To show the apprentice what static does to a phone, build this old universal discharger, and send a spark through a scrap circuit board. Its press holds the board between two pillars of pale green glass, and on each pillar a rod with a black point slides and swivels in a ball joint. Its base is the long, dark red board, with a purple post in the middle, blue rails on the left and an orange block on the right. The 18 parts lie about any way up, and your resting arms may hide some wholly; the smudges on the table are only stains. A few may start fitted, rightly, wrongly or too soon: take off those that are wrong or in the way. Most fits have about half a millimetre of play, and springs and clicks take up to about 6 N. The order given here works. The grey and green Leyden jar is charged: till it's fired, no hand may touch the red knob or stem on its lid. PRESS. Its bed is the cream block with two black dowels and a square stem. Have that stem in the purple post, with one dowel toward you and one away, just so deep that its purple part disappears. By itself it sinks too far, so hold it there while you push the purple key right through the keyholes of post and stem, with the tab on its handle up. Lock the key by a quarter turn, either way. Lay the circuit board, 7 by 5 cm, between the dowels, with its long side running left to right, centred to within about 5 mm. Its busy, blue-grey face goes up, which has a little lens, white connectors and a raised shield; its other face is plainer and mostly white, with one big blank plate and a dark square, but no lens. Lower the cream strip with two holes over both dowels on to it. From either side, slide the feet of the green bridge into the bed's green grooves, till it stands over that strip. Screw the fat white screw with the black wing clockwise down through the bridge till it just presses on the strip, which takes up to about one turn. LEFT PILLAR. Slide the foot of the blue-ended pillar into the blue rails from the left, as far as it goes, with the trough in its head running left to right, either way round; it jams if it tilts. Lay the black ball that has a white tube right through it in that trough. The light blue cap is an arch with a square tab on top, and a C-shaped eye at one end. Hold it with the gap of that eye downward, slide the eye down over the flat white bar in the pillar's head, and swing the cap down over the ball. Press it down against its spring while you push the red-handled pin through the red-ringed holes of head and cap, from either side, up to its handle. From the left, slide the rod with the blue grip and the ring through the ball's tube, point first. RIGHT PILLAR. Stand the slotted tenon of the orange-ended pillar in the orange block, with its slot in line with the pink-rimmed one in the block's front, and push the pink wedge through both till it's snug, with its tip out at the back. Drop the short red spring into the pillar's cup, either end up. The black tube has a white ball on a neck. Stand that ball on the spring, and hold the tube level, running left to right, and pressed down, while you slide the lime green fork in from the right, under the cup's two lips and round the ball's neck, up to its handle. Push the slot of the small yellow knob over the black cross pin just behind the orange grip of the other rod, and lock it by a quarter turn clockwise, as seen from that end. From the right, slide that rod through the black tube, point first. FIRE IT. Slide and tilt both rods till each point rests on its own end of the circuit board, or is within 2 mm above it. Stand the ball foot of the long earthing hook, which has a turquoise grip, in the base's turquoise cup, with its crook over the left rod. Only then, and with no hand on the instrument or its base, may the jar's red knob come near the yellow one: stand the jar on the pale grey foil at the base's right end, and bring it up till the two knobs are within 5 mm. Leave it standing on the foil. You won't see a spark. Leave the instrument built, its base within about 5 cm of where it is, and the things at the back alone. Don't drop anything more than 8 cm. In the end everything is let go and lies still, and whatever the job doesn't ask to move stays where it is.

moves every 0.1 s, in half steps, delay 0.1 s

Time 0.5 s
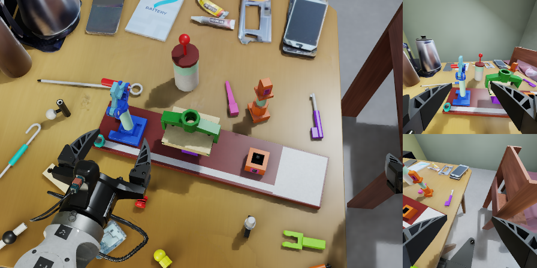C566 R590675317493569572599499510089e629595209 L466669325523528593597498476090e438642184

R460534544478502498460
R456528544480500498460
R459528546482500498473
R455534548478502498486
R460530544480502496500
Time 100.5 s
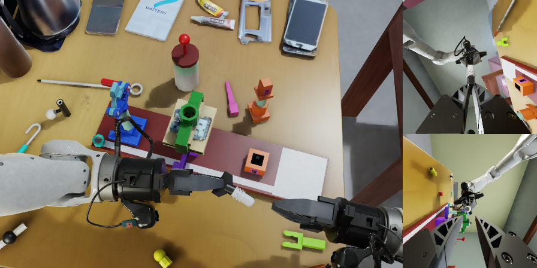C566 R529669296403493522506400492025e617602261 L509667302600499491504592539010e402610275

L471480527532518519492
Re507504487 L473474534532516517492
Re509504487 L472470536531516517492
L476464540532518517492
L478460542532518517492
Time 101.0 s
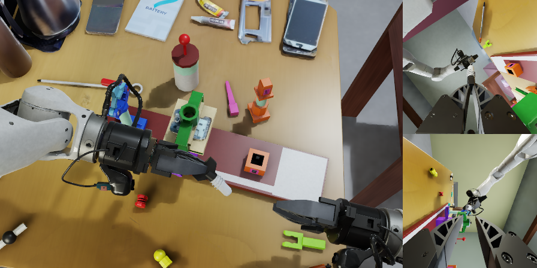C566 R529669295403493522506400493025e618602260 L503663308595520476499579562010e400601275

L480458544532518517492
L482460544532518517492
L486458545533518515492
L488458545533518515492e509476511
L488460545532518517492
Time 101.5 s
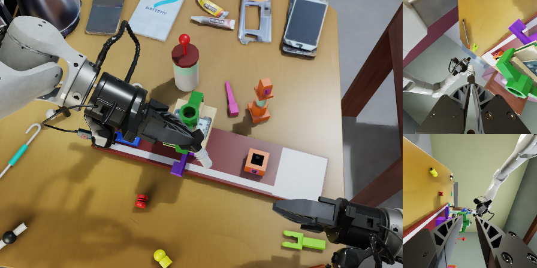C566 R529669296403493523506400492025e618602260 L497655317585542469500559581010e401592278

L490460543531518517492
L494464540531518517492
Re507504489 L496466540532518517492
Re507504489 L497470536532518517492
L499472534532518517492
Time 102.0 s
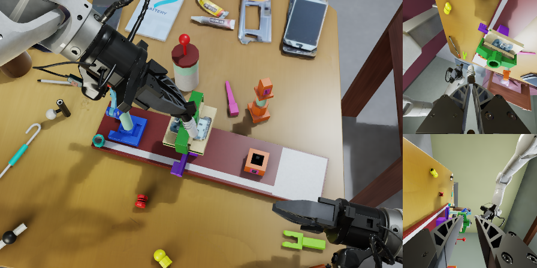C566 R529669295403493522506400493025e619603259 L494648326571564470507535593010e405585282

L501478528531520517492
L504484524531520515492
L506492521531520517492
L509500515531518517492
L511508507525516512492
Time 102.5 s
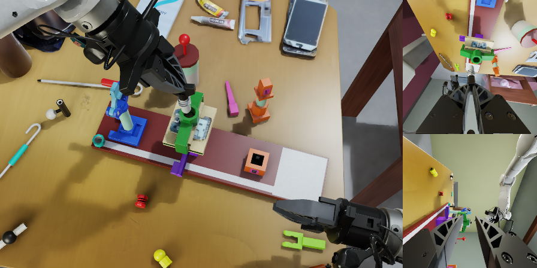C566 R529669296403493523506400492025e619603258 L494645333556581479520511597010e409579285

L508514501517512510492
L504514500513508507492
L504508500510506505492
L502508500
L502510500
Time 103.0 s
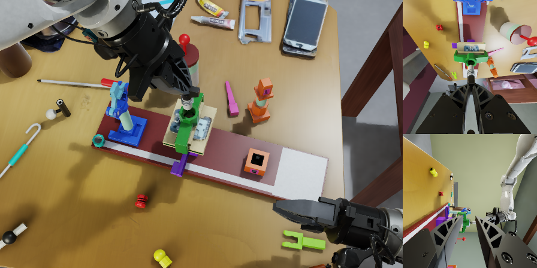C566 R529669296403493522506400492025e619603258 L496648333548586486528500596010e411576285

L500512500
L500514498
Re505504490 L500512498
Re505504490 L502506498
hold
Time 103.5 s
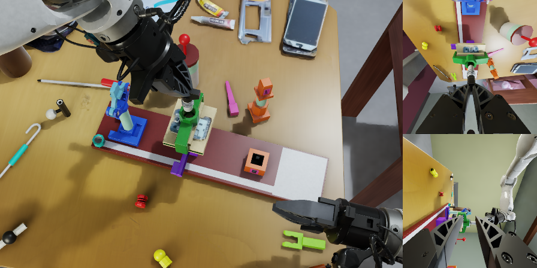C566 R529669295403493522506400493025e619603258 L496650333548587486528500596010e411577286

hold
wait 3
L500506498502500502492
L500508498
L500510498
L500510500
